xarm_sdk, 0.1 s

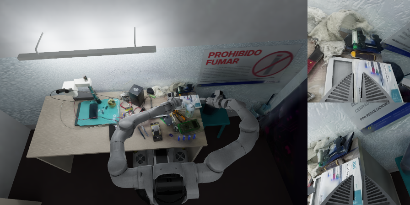R 676 -389 58, 61 38 -70, -9 -84 -53, 19. L 683 -201 56, 58 -46 -67, -7 -85 52, 18. Camera -146 49 1367, 53 -1 -85, -6 -100 -2
right.set_servo_cartesian([676.0, -389.0, 57.7, -142.8, -28.4, -26.2])
right.set_gripper_position(134)
left.set_servo_cartesian([683.1, -200.8, 56.3, 142.4, -32.1, 17.2])
left.set_gripper_position(126)

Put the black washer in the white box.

right.set_servo_cartesian([675.5, -390.2, 58.9, -143.5, -28.5, -25.8])
right.set_gripper_position(127)
left.set_servo_cartesian([685.8, -199.5, 58.3, 142.2, -32.0, 18.0])
left.set_gripper_position(127)
